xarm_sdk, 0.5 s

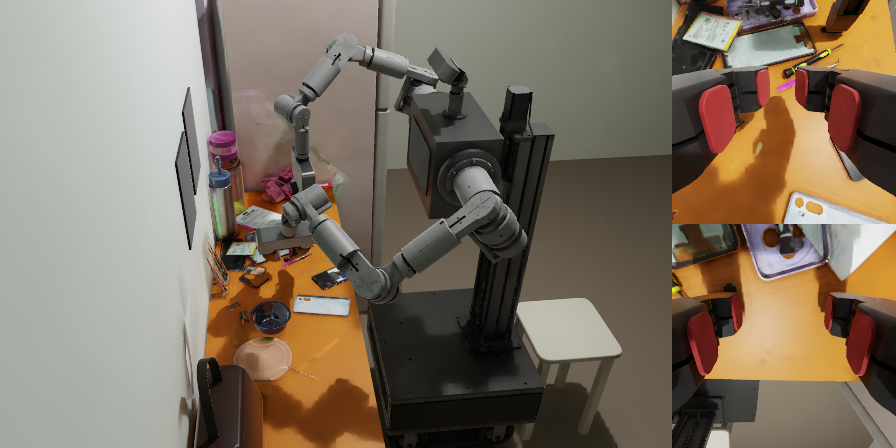R 416 -264 25, -1 -13 -99, 14 -98 13, 106. L 497 -31 73, 5 -65 -76, -100 -7 0, 39. Camera 493 1561 1273, -8 -82 -56, -99 10 0
right.set_servo_cartesian([416.1, -263.6, 24.9, 172.7, 1.5, 8.2])
right.set_gripper_position(850)
left.set_servo_cartesian([496.6, -30.7, 73.0, -179.7, -40.3, -86.0])
left.set_gripper_position(312)

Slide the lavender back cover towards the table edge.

right.set_servo_cartesian([409.4, -261.6, 23.8, 173.2, 1.4, 7.6])
left.set_servo_cartesian([472.9, -8.0, 73.7, -180.8, -35.5, -88.1])
left.set_gripper_position(347)
